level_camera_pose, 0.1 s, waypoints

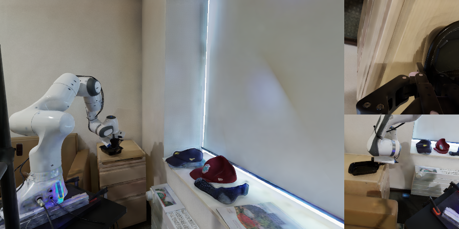R -470 512 1398, -3 93 37, -66 -30 69, 11. Camera 543, 0 13 99, 100 -1 0
R382628599497593537434470569011

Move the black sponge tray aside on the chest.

R376625589504593535452471583000
